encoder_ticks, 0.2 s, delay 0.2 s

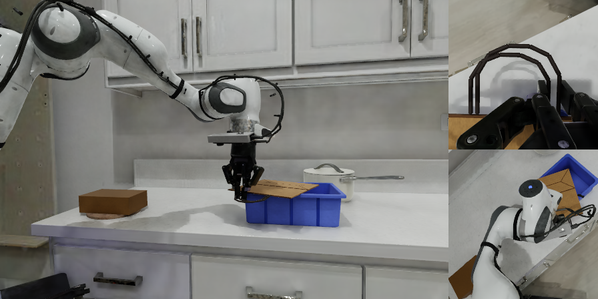R joints 10 22 -20 -97 2 110 -29, 610 -101 95, -14 -5 -99, -28 96 -1, 14. Camera 104 -696 267, 60 80 -5, 80 -60 -2
2160,2295,1817,944,2074,3298,1724,14

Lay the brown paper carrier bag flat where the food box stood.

2153,2187,1820,848,2118,3428,1689,0
